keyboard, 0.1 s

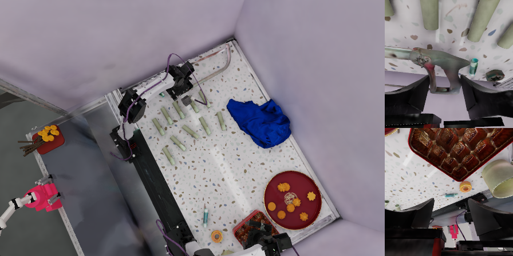R 253 1270 -286, -2 100 0, -21 -1 -98, 84. L -91 1362 456, 2 100 3, -78 4 -62, 72. Camera 1434, 0 99 16, 100 0 0

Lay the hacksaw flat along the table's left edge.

L> a1 f9 w1 x41
